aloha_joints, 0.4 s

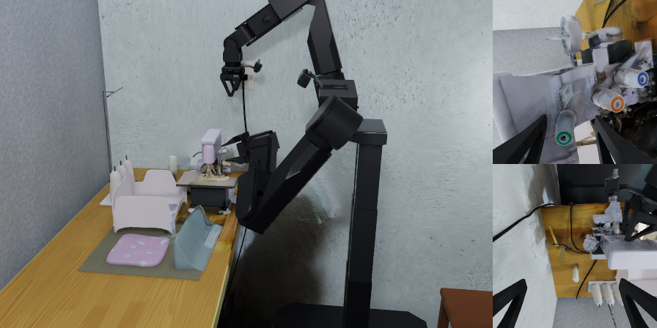R joints 17 172 2 -108 7 1 -54, 366 -241 366, 0 1 -100, 1 100 1, 99. L joints 37 -1 -65 118 -23 -45 -89, 367 -96 176, 91 -22 -34, -30 18 -94, 49. Camera 40 1715 805, 13 -93 -34, -99 -14 0
[0.639, -0.018, -1.127, 2.056, -0.402, -0.785, -1.550, 0.49, 0.305, 3.010, 0.027, -1.887, 0.121, 0.019, -0.946, 0.99]

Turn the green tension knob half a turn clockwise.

[0.568, -0.031, -1.125, 2.068, -0.548, -0.566, -1.460, 0.50, 0.305, 3.010, 0.027, -1.887, 0.121, 0.019, -0.946, 0.99]
